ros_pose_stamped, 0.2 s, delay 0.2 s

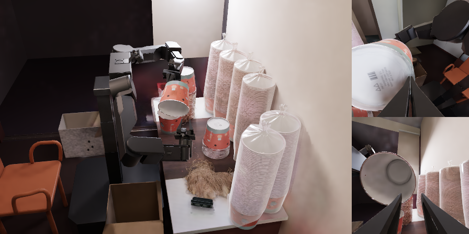R 309 -301 346, 17 81 56, 97 -23 4, 37. L 241 -85 437, -40 -88 -26, -91 41 5, 1. Camera 80 -1607 1277, 11 82 -56, 99 -13 0
right_pose: {position: {x: 0.3085, y: -0.3010, z: 0.3459}, orientation: {x: -0.358, y: -0.303, z: -0.699, w: 0.539}}
right_gripper: {position: 0.0367}
left_pose: {position: {x: 0.2408, y: -0.0848, z: 0.4375}, orientation: {x: 0.447, y: -0.657, z: 0.313, w: 0.521}}
left_gripper: {position: 0.0011}

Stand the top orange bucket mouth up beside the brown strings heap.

right_pose: {position: {x: 0.3087, y: -0.3014, z: 0.3473}, orientation: {x: -0.359, y: -0.305, z: -0.699, w: 0.538}}
right_gripper: {position: 0.0370}
left_pose: {position: {x: 0.2345, y: -0.0809, z: 0.4384}, orientation: {x: 0.442, y: -0.656, z: 0.314, w: 0.525}}
left_gripper: {position: 0.0004}
